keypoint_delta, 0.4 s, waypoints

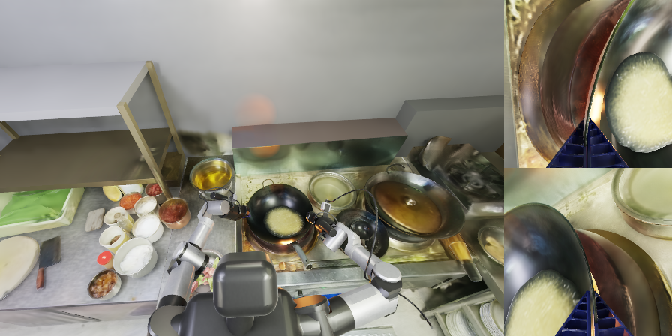R 303 1088 655, -17 55 82, 89 43 -11, 5. L -39 1119 661, 55 77 33, 80 -60 6, 3. Camera 1227, -2 73 68, 100 2 0

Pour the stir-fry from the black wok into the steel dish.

R503502497485493503522509498 L503498497521485500485513498
